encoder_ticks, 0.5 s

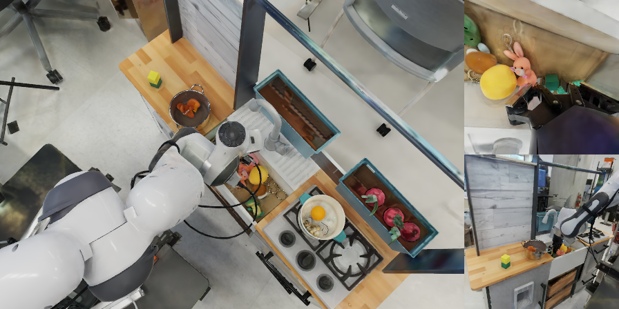R joints -20 87 17 -66 -26 156 -4, 687 -52 -79, 12 7 -99, -13 99 5, 50. Camera 422 -280 1064, 22 19 -96, 66 -75 0
1817,3036,2241,1301,1747,3824,2007,50

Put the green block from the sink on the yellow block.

1817,3035,2240,1297,1747,3832,2008,49
